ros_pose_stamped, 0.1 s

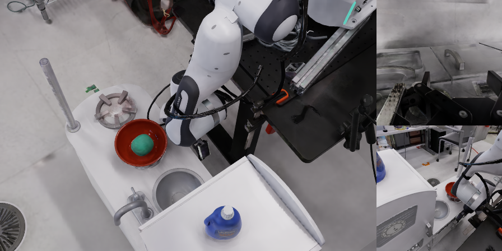R 444 10 -63, 3 22 -97, -5 97 22, 88. Camera 814 553 1381, -25 -39 -89, -84 54 0
pose: {position: {x: 0.4439, y: 0.0095, z: -0.0626}, orientation: {x: -0.021, y: 0.993, z: 0.112, w: 0.017}}
gripper: {position: 0.0876}

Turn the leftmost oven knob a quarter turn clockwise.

pose: {position: {x: 0.4449, y: 0.0188, z: -0.0452}, orientation: {x: -0.022, y: 0.981, z: 0.193, w: 0.011}}
